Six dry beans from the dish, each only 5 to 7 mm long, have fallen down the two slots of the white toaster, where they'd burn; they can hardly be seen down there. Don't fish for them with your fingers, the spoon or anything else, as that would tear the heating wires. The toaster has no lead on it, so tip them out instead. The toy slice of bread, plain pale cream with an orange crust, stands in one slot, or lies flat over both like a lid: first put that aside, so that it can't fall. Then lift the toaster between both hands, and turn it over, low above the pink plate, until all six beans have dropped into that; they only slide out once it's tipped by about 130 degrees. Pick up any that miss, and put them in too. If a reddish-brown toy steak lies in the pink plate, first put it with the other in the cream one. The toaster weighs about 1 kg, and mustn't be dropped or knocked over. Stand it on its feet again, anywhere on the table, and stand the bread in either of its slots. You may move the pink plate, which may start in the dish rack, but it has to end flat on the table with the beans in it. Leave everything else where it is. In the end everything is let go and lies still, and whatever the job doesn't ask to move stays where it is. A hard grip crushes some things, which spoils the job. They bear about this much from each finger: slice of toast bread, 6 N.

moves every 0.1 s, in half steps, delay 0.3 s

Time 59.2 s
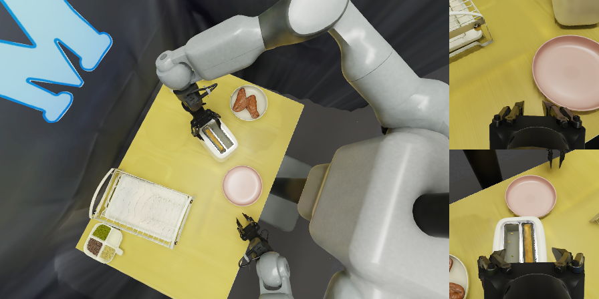C581 R488682293529588462421500439084e548577334 L518720204468586540579501561035e534600104

R506522496500500500488
R508520499500500498488
R506516500500500498488
R504514500502500500488
R502514500502500500488e503514508
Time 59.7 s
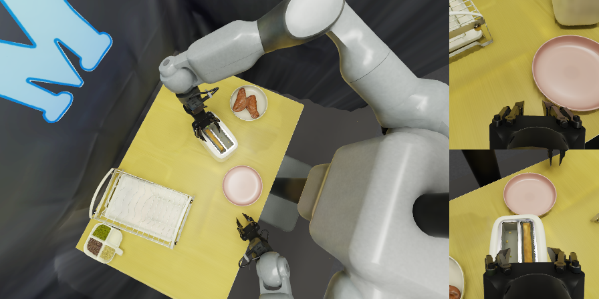C581 R489686292529588462420500439067e548579334 L518720204468586540579501561035e534600104

R506512498500498500488e503516508
R504512496498500500488
R502510498500500500488
R502512498500500500488
R502512498500500500490
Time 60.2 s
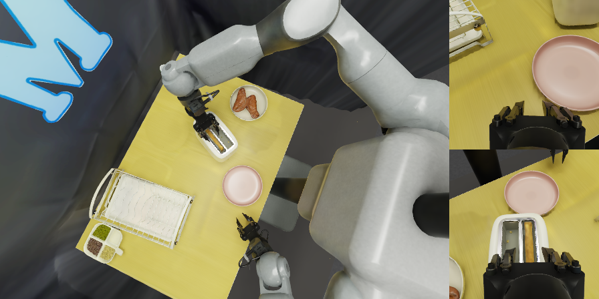C581 R490689292529588462421500439047e548581335 L518720204468586540579501561035e534600104

R504512498500500500494
R504512498
R504512498
R504514500
R504514498
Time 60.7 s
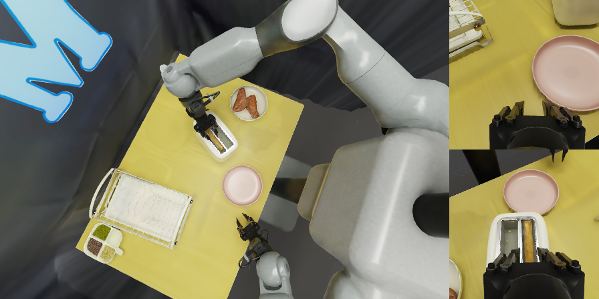C581 R490691291529588462421500439032e547582335 L518720204468586540579501561035e534600104

R504512500
R504506500e504510506
R504504500e504510506
hold
hold
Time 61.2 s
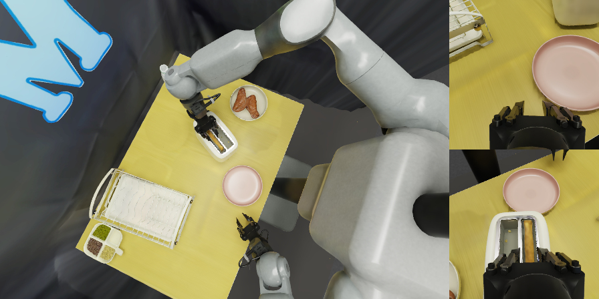C581 R490694291529588462421500439032e547583335 L518720204468586540579501561035e534600104

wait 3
R500500502500500500495
R500500500500500500495
R500500500500500500495
R500500500500500500495
R500500500500500500495
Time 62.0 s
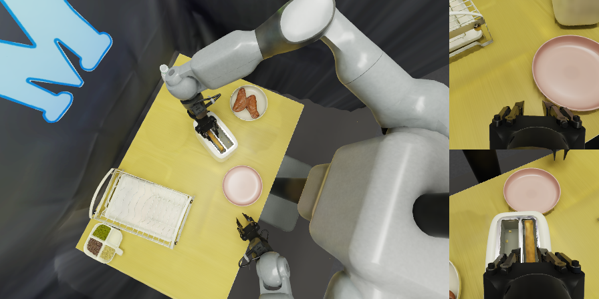C581 R490694291529588462421500439028e548584336 L518720204468586540579501561035e534600104

R500500500500500500495
R500500500500500500495
R500500500500500500495
R500500500500500500495
R500500500500500500495
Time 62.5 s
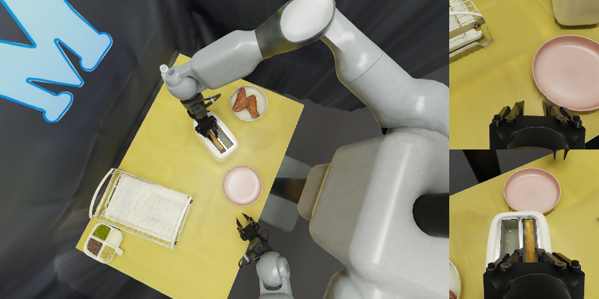C581 R490694291529588462421500439022e548584336 L518720204468586540579501561035e534600104

R500500500500500500495
R500500500500500500495
R500500500500500500495
hold
hold
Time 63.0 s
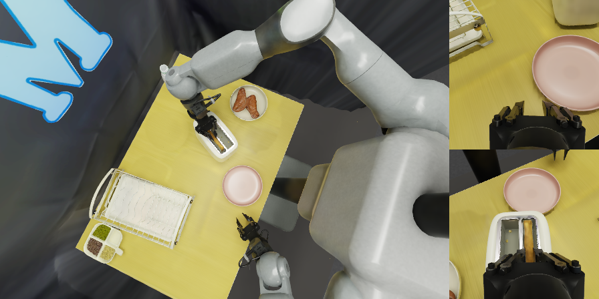C581 R490694291529588462421500439014e548584336 L518720204468586540579501561035e534600104

hold
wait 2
R500480500
R500460500
R494434500
R494420500
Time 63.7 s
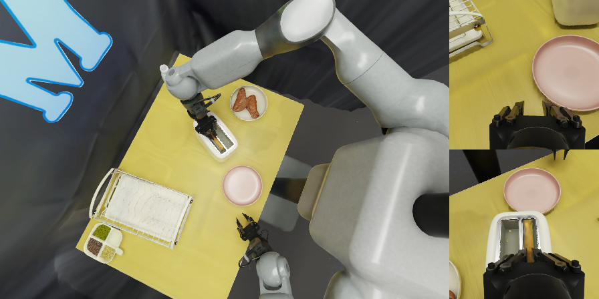C581 R491694291530588462421500439011e548584336 L518720204468586540579501561035e534600104

R494412500
R494412500
R494446500
R496478500
hold
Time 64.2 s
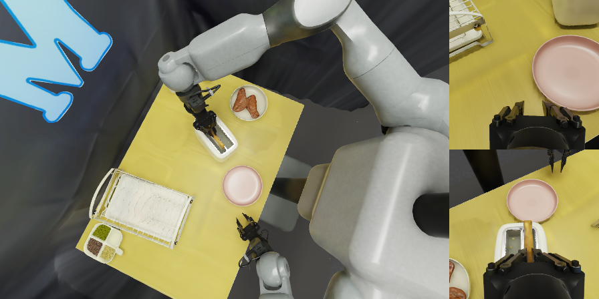C581 R491678291530588462421501439011e551577337 L518720204468586540579501561035e534600104

hold
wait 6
R495500512500508500500
R489498521500514500500
R486496527500516500500
R484496529500516502500
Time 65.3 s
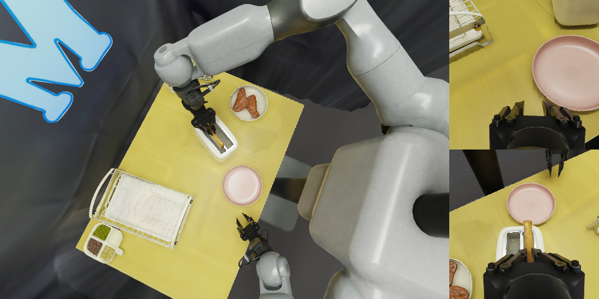C581 R490673291529588462420500439011e552573337 L518720204468586540579501561035e534600104

R484496529500516502500e510484503
R486496531500518502500e508482501
R486496535502518500500
R488496527502514500500
R486496527502514500500
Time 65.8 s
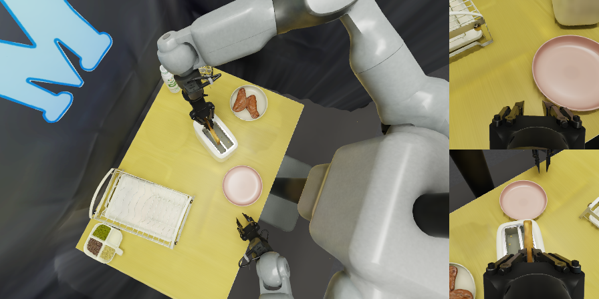C581 R488672297523588458413500451011e554573339 L518720204468586540579501561035e534600104

R486494527500516502500
R484494531500518502500
R486496533500518502500e508486501
R486496527500516502500e502482496
R488496531502514500500
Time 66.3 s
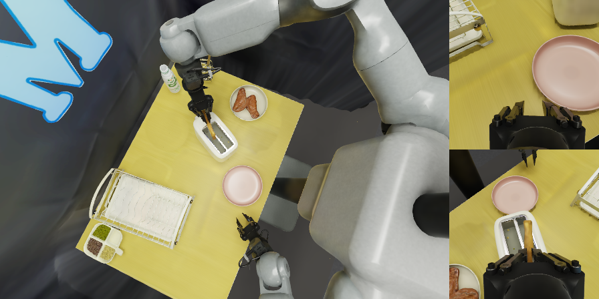C581 R485671303518588456407500463011e556571341 L518720204468586540579501561035e534600104

R484496527502516500500
R484496529502518500500
R486496531500518502500
R486496527500514502500
R488498529500514500500e504490498
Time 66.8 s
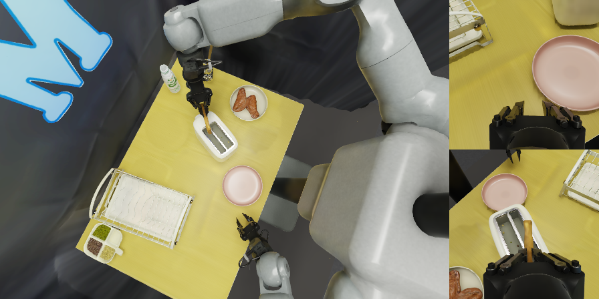C581 R482670309511588454403500477011e558569341 L518720204468586540579501561035e534600104

R486498527500516500500e502488496
R486502533504518502500
R484500531502518502500
R490500523500514500500
R488502523500514500500
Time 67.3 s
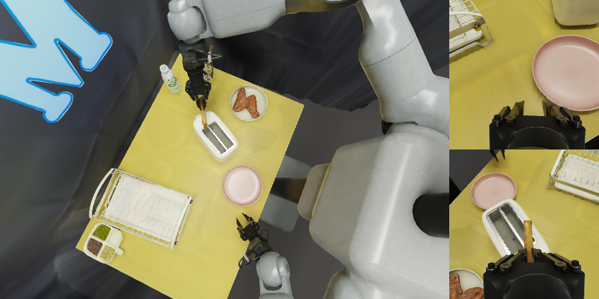C581 R479670316504588453400499491011e560568342 L518720204468586540579501561035e534600104

R488506525500516500500
R488508529500520500500
R486508531500520500500
R493506522500512502500
R491510519500512502500
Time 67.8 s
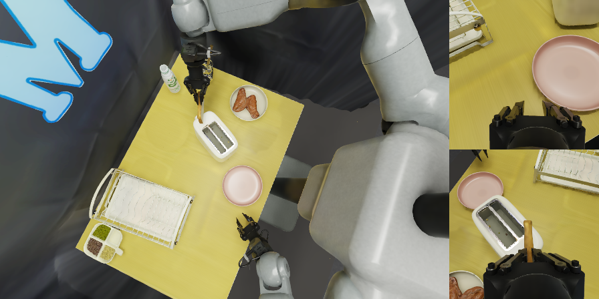C581 R476670322497588453400499505011e562568344 L518720204468586540579501561035e534600104

R491512521500516500500e502498500
R488514525500520500500e502498500
R490514531502520500500
R493506518500510500500
R495510516500510500500
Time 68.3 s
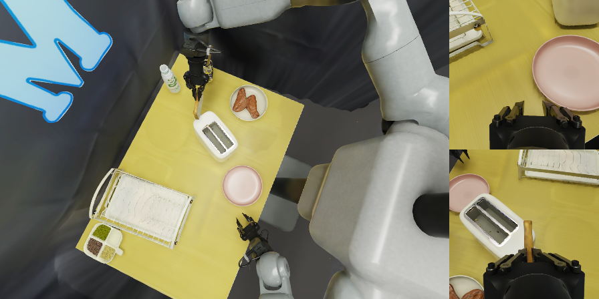C581 R473672327490588454402498519011e563568345 L518720204468586540579501561035e534600104

R491516519500516500500
R490520523500520500500
R492522524500518500500
R495516514500512500500
R497518512500512498500
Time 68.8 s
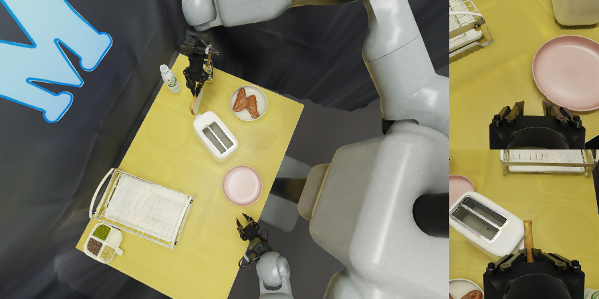C581 R470674332483588456405498533011e564569346 L518720204468586540579501561035e534600104

R493520516498514498500
R493526520498516500500
R492526524500518500500
R497520516500514500500
R495522512500512500500
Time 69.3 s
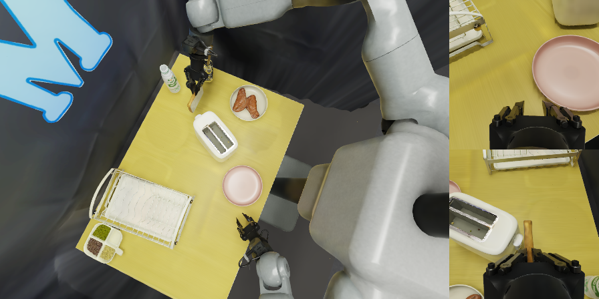C581 R468678336478588458410499544011e565570348 L518720204468586540579501561035e534600104

R495526514500514500500
R495530514500516498500
R497530514498516498500
R495528514498514500500
R495528516500514500500
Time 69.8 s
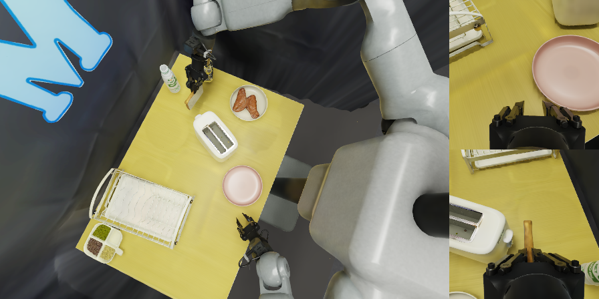C581 R466684341472588462417498556011e566573349 L518720204468586540579501561035e534600104

R493528514500516500500
R493528510498514500500e505522510
R495530510498514500500
R491528513500516500500
R495520508500510500500
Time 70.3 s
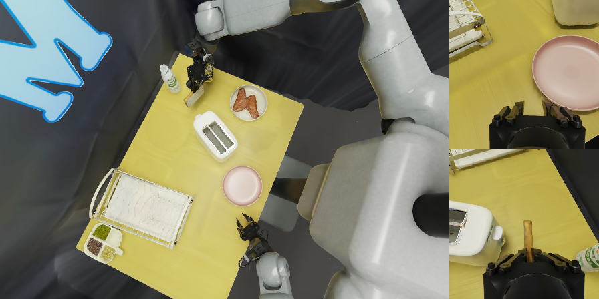C581 R465690345468588466426499567011e566576350 L518720204468586540579501561035e534600104

R496520502498508500500
R493524508498512500500
R493528514500514500500
R491528513500516502500
R491526511498516500500
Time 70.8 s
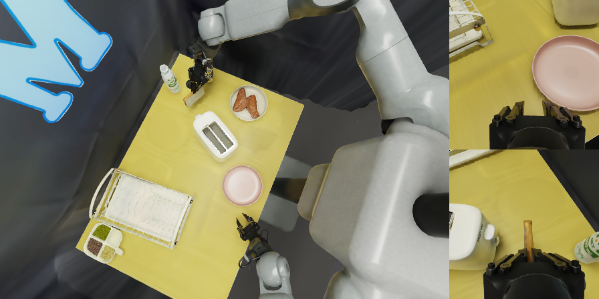C581 R463696347464588469434499575011e566579351 L518720204468586540579501561035e534600104

R498522506498510500500
R493520508500508500500
R491522509500512500500
R491528511500514500500
R491528509500512500500
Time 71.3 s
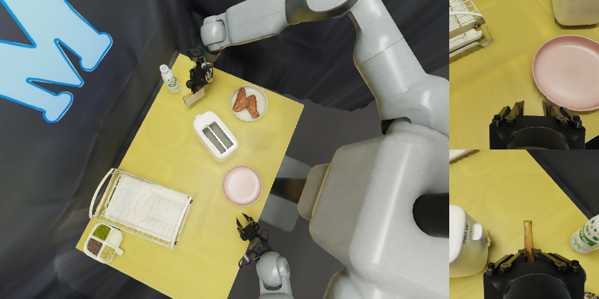C581 R462702350461588473443500582011e566583352 L518720204468586540579501561035e534600104

R493528510500512500500
R491524507500512502500e502524504
R494524504498508500500
R498524502
R498522502500502500500
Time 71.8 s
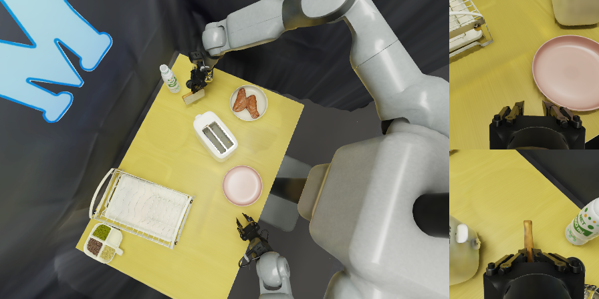C581 R460708354458588478453499588011e565587352 L518720204468586540579501561035e534600104

R494518498500502502500
R494516498
R496516498500502500500
R494514500
R494512498
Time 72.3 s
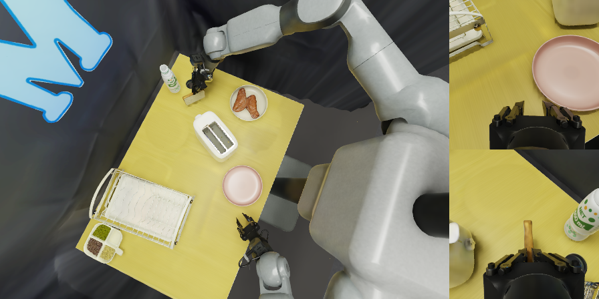C581 R460713355457588479456500590011e565591352 L518720204468586540579501561035e534600104

R494510500500502502500
R494510498
R496510498
R496510500500502500500
R494508502
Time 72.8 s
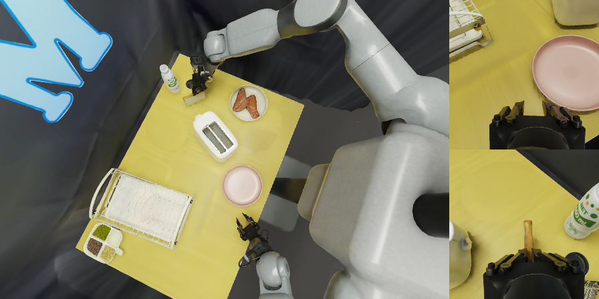C581 R460716355457588480457500590011e564593352 L518720204468586540579501561035e534600104

R494510500
R496510498
R496510498500502500500
R494510498
R494510498
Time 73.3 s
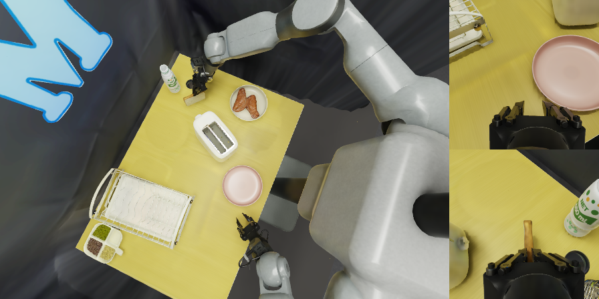C581 R460719355457588480458500591011e564595352 L518720204468586540579501561035e534600104

R494506498
R494502498
R494500498
R496500498
R496500498
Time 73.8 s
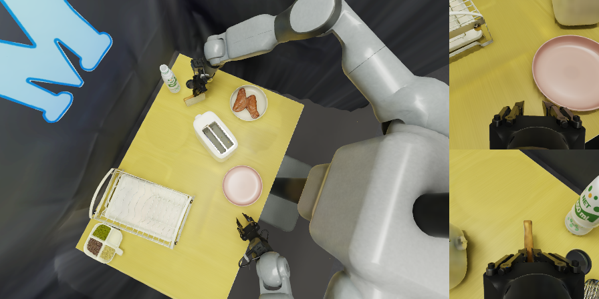C581 R460720356457588481459500591011e563596351 L518720204468586540579501561035e534600104

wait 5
R500498500500502502529 L500498500500500500540
R500498500500502502529 L500498502500500500540
R502498498498500500522 L498498502500500500534
R500496502500500500506 L498500502500498500515
R502486504 L489496507504506502505
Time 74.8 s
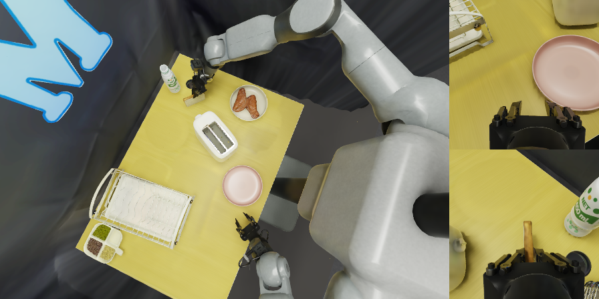C581 R459720355456588481460499592026e563596351 L518720204468586540579501561055e534600104

R506476502 L481492515506514506500
R506478504 L477492508504512506500
R508478507 L479492509504510506500
R510476505 L475490512506514506500
R510472507 L473490514506516506500
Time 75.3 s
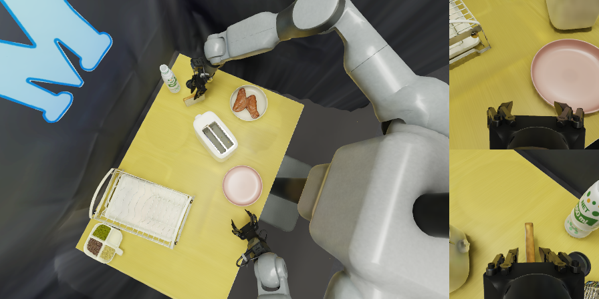C581 R459717355456588481460500591039e564594352 L516719206468584544582501557079e533599104

R510470507 L469492512503516508500
R508482505 L479494509504510506500
R510482505498500500500 L480494507504508504500
R516480503 L479492511504512504500
R518474505496500500500 L471490514505516508500
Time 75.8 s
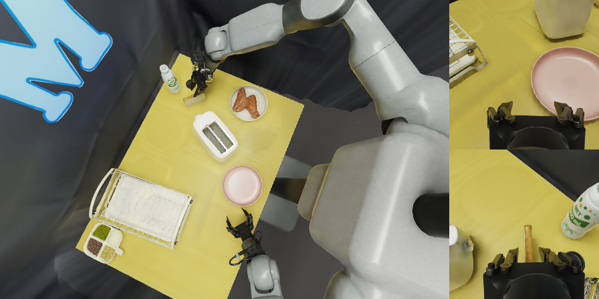C581 R460711356456588481460500592039e567590354 L511716209470580551588504547079e532596105

R518472503 L471490514505516508500
R514482503 L480494507504510504500
R520490499494502502500 L479492509504510504500
R528496498492502503500e539504521 L477492512504512506500
R534496498490502505500 L471490514505514508500
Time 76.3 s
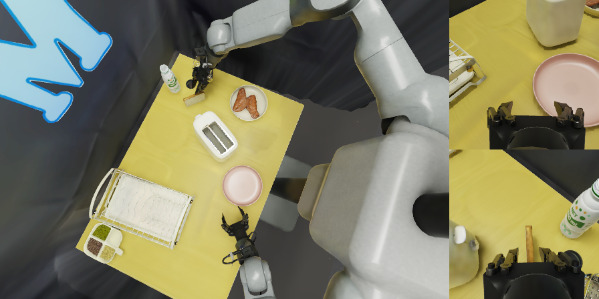C581 R463705356456587479459501591039e571586356 L506715212473577558593506536079e532596105

R532492494488500505500 L473490516506514506500
R524496496492500503500 L479494509504510504500
R520500499492502503500 L479494511504510506500
R524506496490500503500 L479494515504512506500
R530510494490500503500 L473490518506514506500
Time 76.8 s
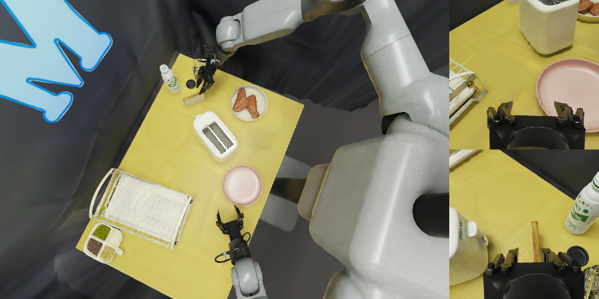C581 R469704355453584473460507591039e579587360 L501712215476573564596509526079e533597105

R532512494490502503500 L473490516506514506500
R526510494492502503500 L477494510504510504500
R526508494490500503500 L479496515504510504500
R527508492490500503500 L477494518504514504500
R530512494490502503500 L473494520504514504500
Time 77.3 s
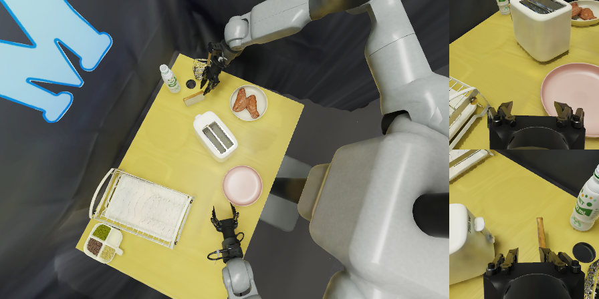C581 R474704354449580467460511591039e585588362 L496711219481570569598513515079e534601104

R531512492490502503500 L471494518504512506500
R526510494490500503500 L477496516504510504500
R524508494490500503500 L479496519502512504500
R524508494490502503500 L477496520502512504500
R526508494490502503500 L474494522504512504500
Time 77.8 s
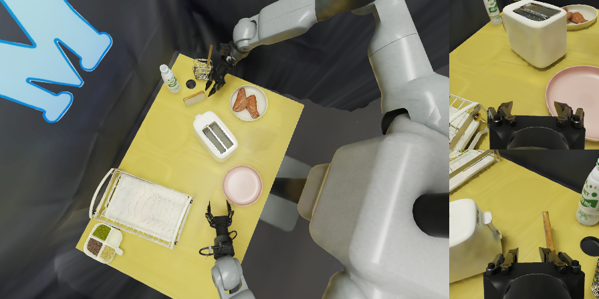C581 R480706352446575461459518589039e591591364 L492710224487567573599516502079e536612104

R527510490490500503500 L475496520504512504500
R527510492492500503500 L476498522502514504500
R518508495494500502500 L483500513502508502500e501538512
R517506493494500502500 L483498515502506502500
R517504491492502503500 L485500519500510502500
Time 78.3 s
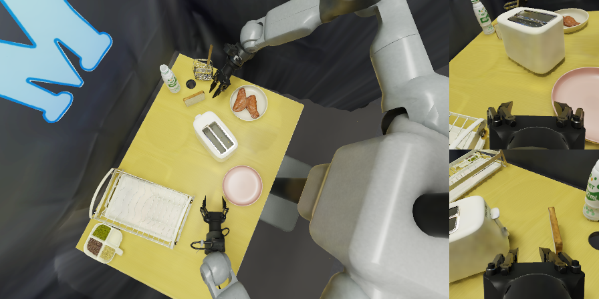C581 R485707351444570456459522588039e595593366 L487709229494565576598519492079e537621107

R525506492492502503500 L480498525502512502500
R527508490490500503500 L478500523502512502500
R525508490490500503500 L478502523502512502500
R520510493494502502500 L483500521502510502500
R519508493494502502500 L485502521500510502500
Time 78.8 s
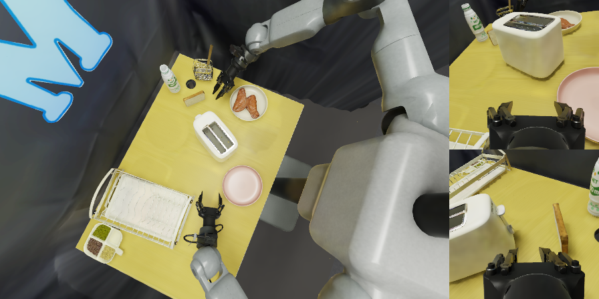C581 R489708349442566452458526587039e598595366 L484708234500564577596521483079e535631111

R519504489492500503500 L484502523500512502500
R521506487492500503500 L482500525500512502500
R521508489492502503500 L482502523500510502500
R523506488492502503500 L482502525500512502500
R523508488492500503500 L484504525500512500500
